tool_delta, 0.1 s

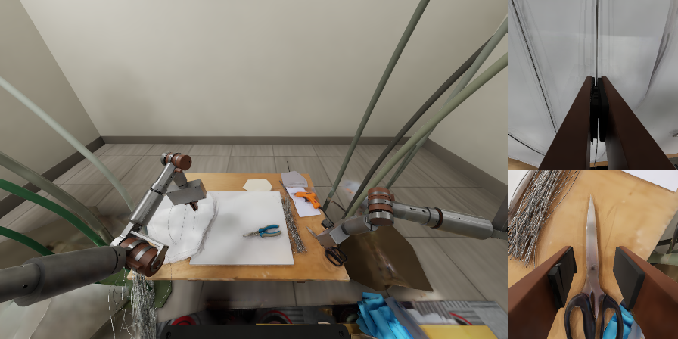R 285 656 400, -23 90 37, 85 0 52, 36. L -280 645 543, 14 99 2, 98 -14 16, 2. Base. Camera 699, 0 61 79, 100 0 0

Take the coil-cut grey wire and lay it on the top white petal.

R497498510500500500500 L500500504500500500498
